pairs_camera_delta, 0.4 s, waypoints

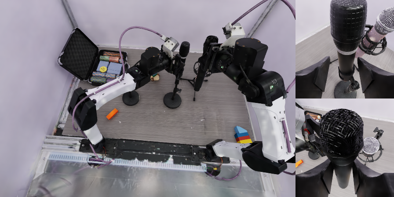R 223 -154 619, -27 -62 73, 96 -14 23, 34. L 149 -182 772, 81 -46 37, 59 65 -49, 56. Camera 912, 1 -47 -88

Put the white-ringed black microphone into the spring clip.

R: rotation rx=+0.0 ry=-0.1 rz=+0.1 grip=-34 | L: position x=+18 y=-9 z=+2 rotation rx=+0.5 ry=+0.5 rz=-0.2 grip=-1
